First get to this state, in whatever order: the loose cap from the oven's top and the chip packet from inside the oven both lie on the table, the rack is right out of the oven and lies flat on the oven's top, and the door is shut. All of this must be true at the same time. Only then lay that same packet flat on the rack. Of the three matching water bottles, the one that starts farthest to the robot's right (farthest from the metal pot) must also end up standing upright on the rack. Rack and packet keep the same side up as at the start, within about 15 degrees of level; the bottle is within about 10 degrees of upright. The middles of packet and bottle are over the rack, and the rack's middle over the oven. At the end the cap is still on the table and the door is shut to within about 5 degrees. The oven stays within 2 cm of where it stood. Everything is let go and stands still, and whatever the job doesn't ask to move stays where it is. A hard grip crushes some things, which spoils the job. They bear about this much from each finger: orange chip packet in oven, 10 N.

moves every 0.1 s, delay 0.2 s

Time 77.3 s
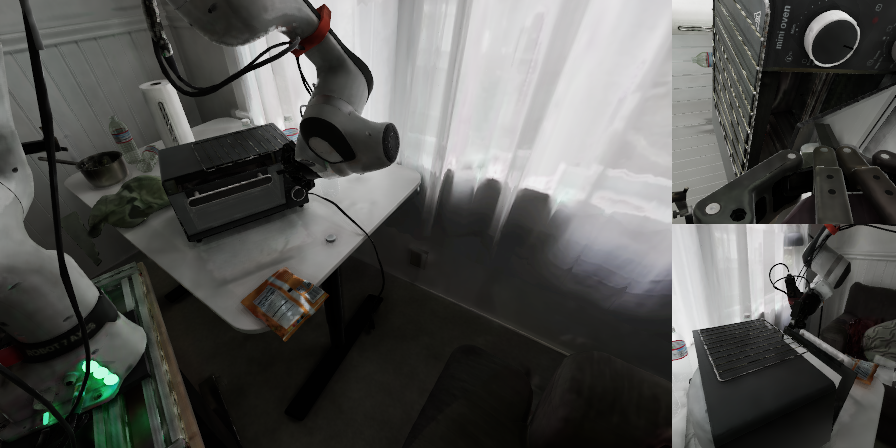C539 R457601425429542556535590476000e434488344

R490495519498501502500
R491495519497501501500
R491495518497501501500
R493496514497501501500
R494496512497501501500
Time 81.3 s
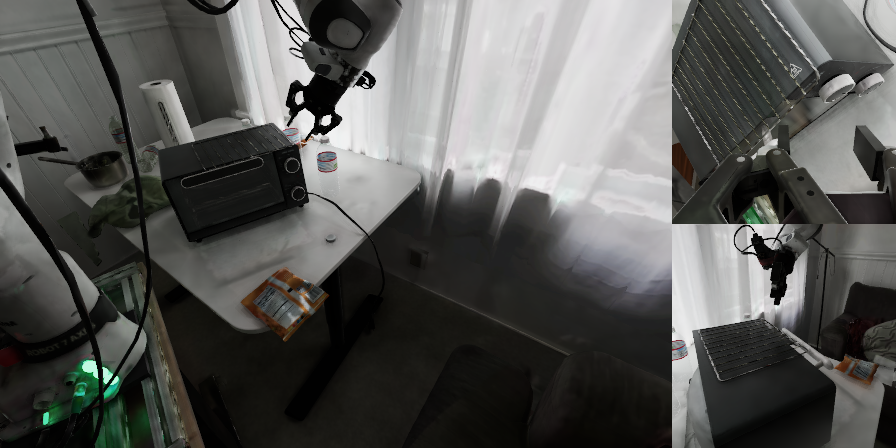C539 R472580436442579521577561480052e426485349

R522504526496481478500
R524511532498481478500
R525514536500480478500
R526515537501479478500
R526513534501479479500
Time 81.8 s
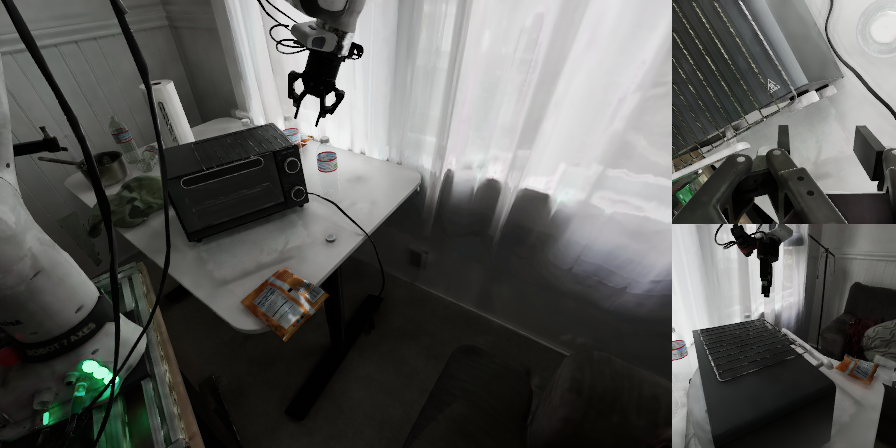C539 R477578444462592506592538495052e424487355

R522509525501483484500
R520507522501485486500
R520506518501486487500
R519505517501487487500
R515504513501489490500
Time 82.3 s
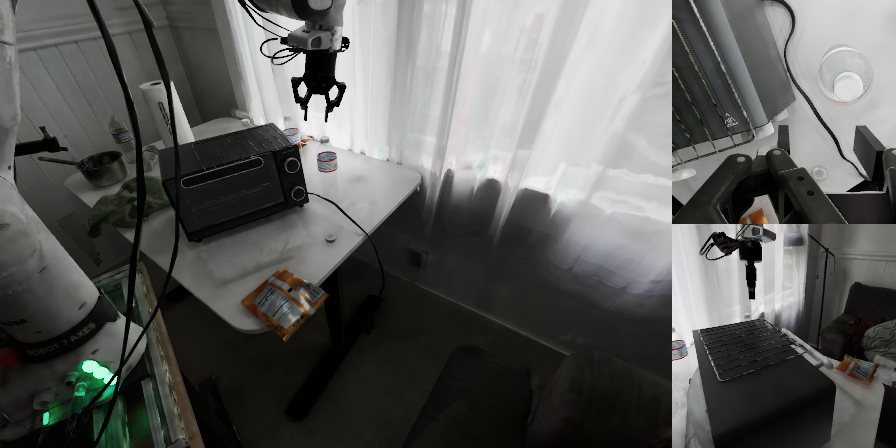C539 R482583455482598501597518513052e423491362

R513504512500490491500
R513503510500491492500
R513503509500491492500
R513503509501491493500
R512502507501492494500
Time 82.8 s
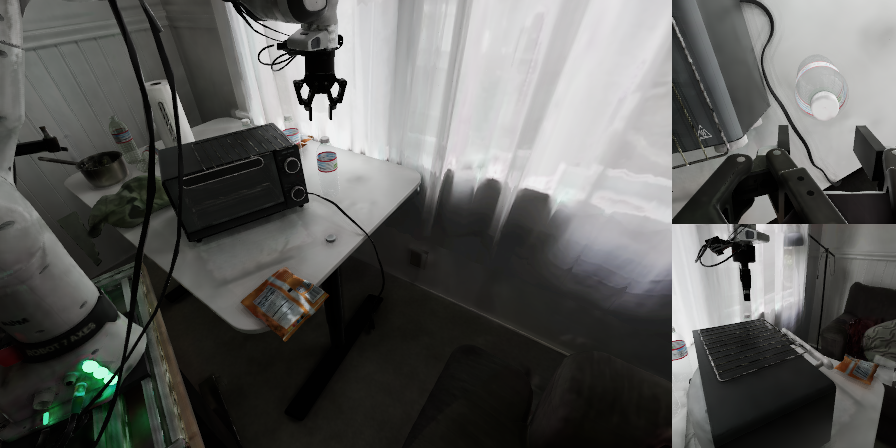C539 R485584460492600500597508522052e422493364

R512502506500492494500
R512502506500492493500
R510501505500493494500
R509501504500495496500
R508501502500495497500
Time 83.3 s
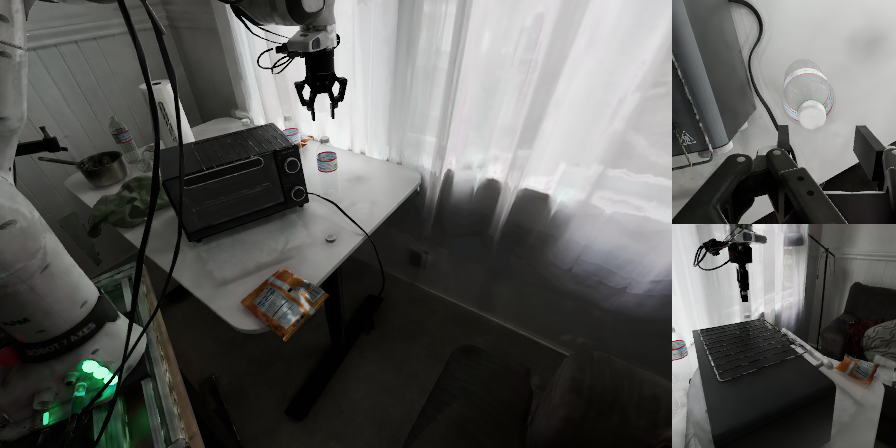C539 R486585463497600501596503527052e422493366

R509500500500496497500
R509500500500496497500
R509500500500496497500
R507500500500497498500
R505501499
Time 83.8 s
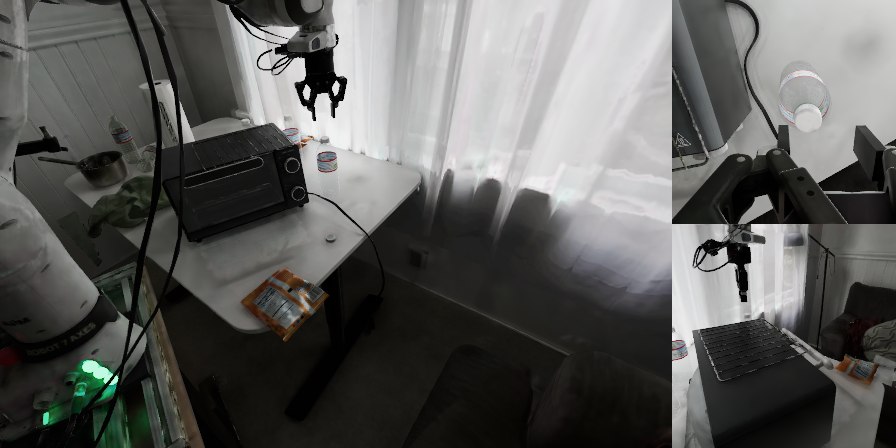C539 R487585464499600501596501529052e422494366

R503501499
R502500499
hold
hold
hold
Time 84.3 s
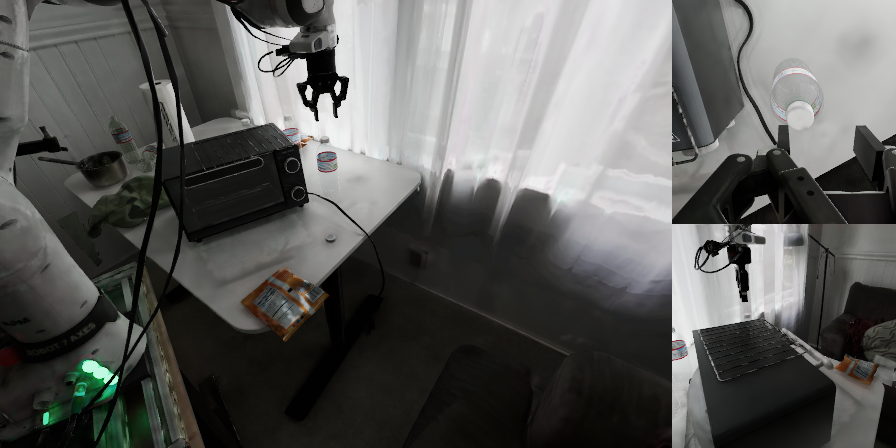C539 R489585464500600501595500531052e422494366

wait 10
R497510497
R494520494
R493529493
R492533492
R493529493
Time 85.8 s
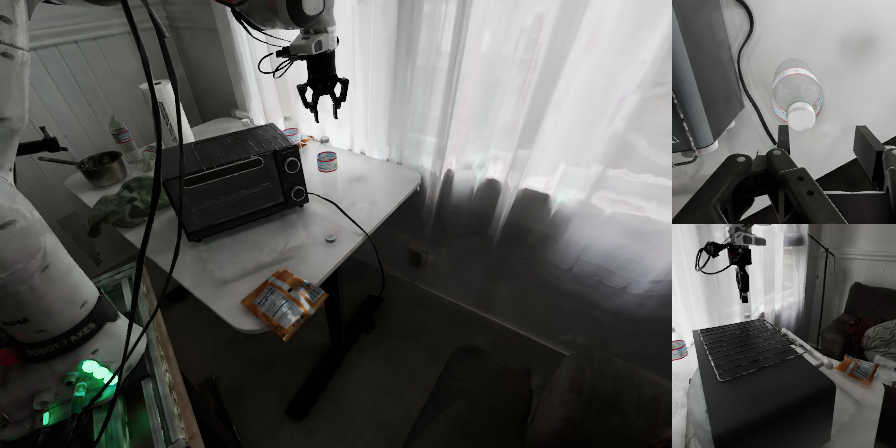C539 R488587463500600501595500531052e423494366

R495524494
R496518495
R497515496
R498513497
R498512497
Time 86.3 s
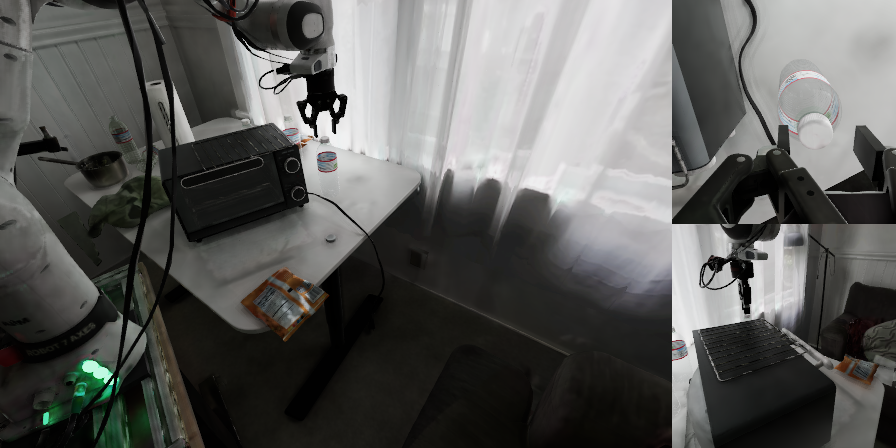C539 R487596462500600500595500532052e423495367

R499512498
R499512498
R499512498
R499509497
R499506497
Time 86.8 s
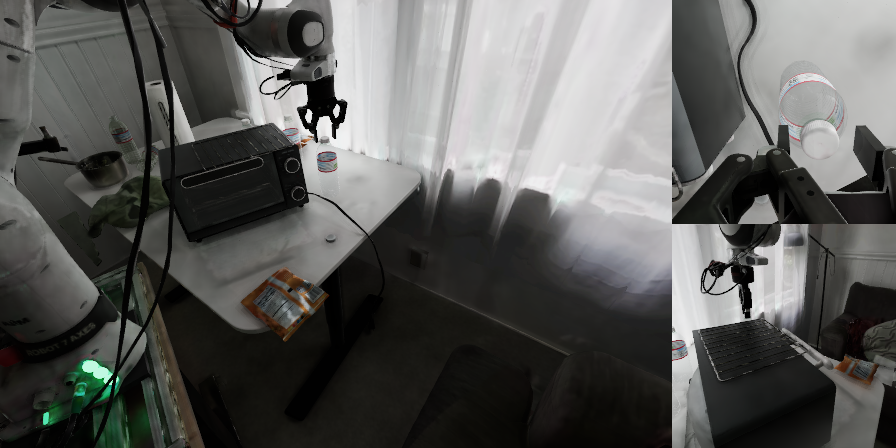C539 R486600462499600501595500532052e423496367

R499503497
R499502497
R499502497
R499502497
R499501497500500499460
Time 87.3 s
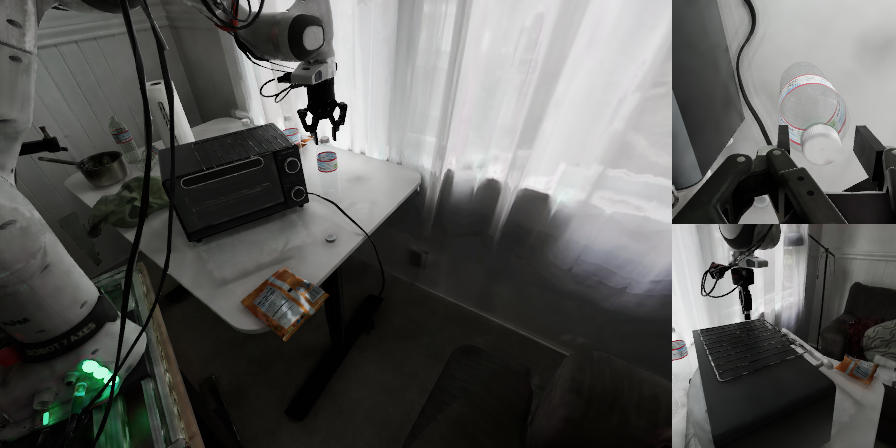C539 R486601462500600501595500532052e423496368

R499499497500501499460
R500498497500501500460
R500497497500501500460
R500497498500500500469
R499497499500500500472
